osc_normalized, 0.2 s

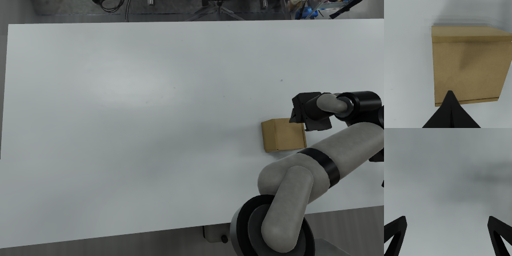R 314 -186 96, 2 0 -100, 1 100 0, 89. L 412 27 117, -14 0 -99, -99 -2 14, 0. Camera 347 381 624, 12 -8 -99, -7 -100 7

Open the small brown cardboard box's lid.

[0.000, 0.000, 0.000, 0.000, 0.000, 0.000, -0.98, 0.004, -0.023, -0.016, -0.011, 0.014, -0.001, 1.00]
